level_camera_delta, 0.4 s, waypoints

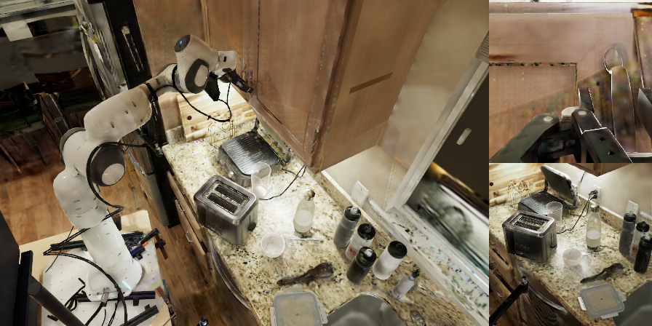R 12 739 1080, 61 72 33, -48 0 88, 40. Camera 1340, 0 74 67, 100 0 0

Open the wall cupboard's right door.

R502498506501498498501
